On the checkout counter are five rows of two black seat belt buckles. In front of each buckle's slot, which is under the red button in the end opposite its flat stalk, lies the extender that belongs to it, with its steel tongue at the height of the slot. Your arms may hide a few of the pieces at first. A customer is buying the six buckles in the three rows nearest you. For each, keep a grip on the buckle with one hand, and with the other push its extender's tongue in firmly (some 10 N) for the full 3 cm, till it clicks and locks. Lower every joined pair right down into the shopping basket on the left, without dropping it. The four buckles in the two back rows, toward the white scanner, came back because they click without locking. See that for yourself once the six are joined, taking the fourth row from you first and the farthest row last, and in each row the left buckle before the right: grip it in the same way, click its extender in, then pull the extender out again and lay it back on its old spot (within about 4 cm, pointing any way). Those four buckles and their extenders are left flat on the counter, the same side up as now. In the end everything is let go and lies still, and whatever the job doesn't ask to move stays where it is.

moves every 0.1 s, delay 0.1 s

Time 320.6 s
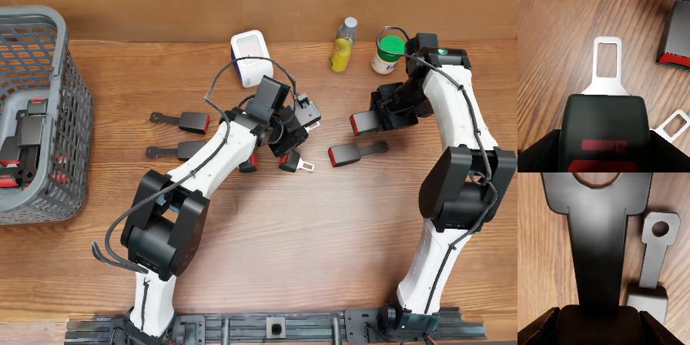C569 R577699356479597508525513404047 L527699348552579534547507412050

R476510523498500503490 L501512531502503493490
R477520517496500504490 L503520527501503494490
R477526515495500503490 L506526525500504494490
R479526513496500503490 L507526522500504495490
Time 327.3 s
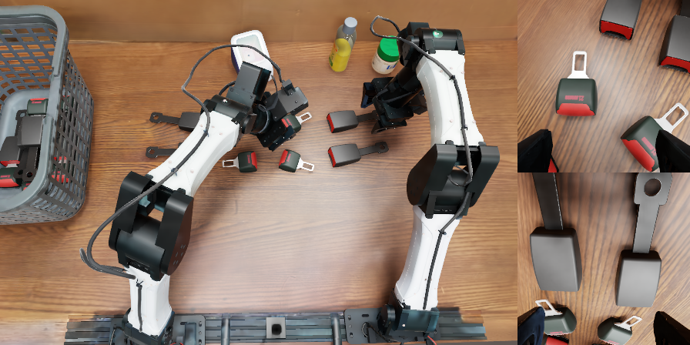C569 R572694353474596495525502403067 L521692349556576531548501412065

hold
hold
hold
hold
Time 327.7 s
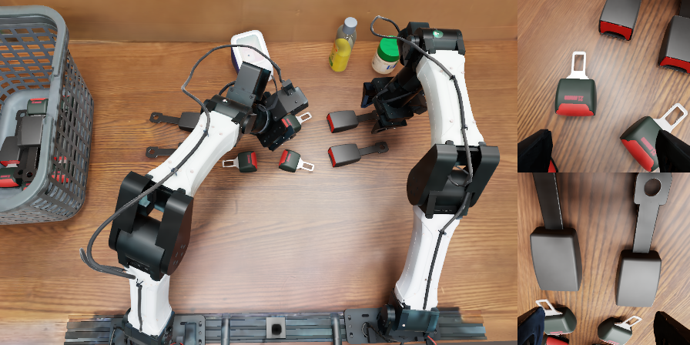C569 R572694353474596495525502403067 L521692349557576531548501412065

hold
hold
hold
hold
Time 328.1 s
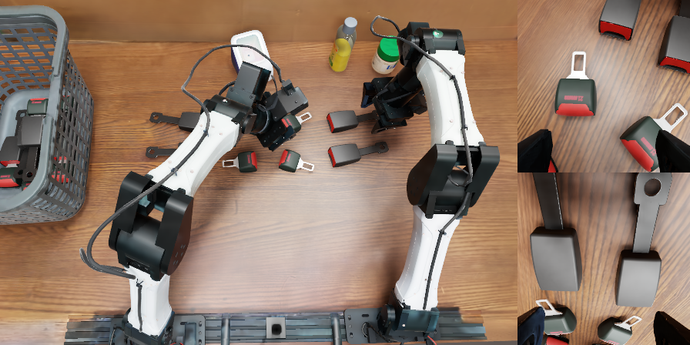C569 R572694353474596495525502403067 L521692349557576531548500412065

hold
hold
hold
hold
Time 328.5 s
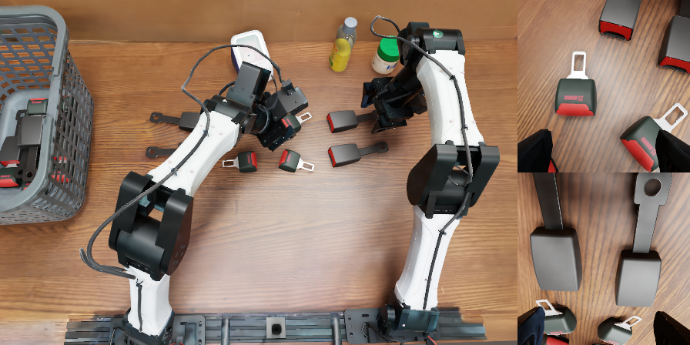C569 R572694353474596495525502403067 L521692349557576531548500412065

done
